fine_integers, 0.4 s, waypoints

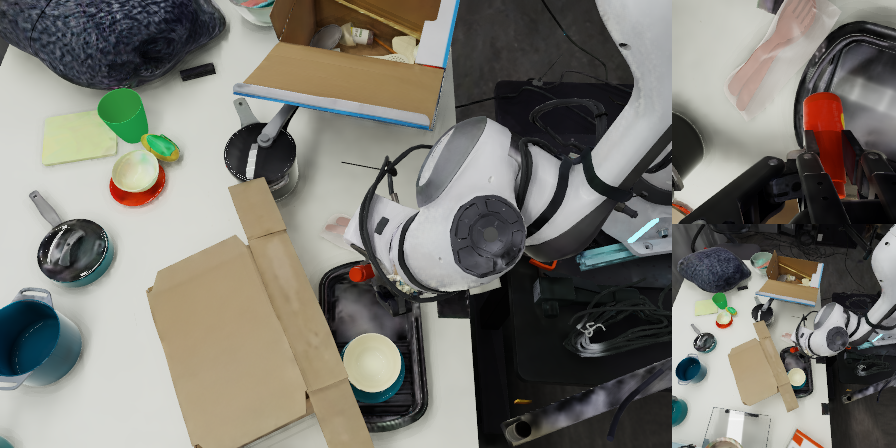R 429 184 98, 28 -27 -92, -29 89 -35, 22. Camera 438 498 854, 6 -46 -89, -100 -7 -3
42885,18354,9785,-4983,28303,-4706,2245

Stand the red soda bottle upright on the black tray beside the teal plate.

42378,19731,10126,-1312,26145,-2790,0
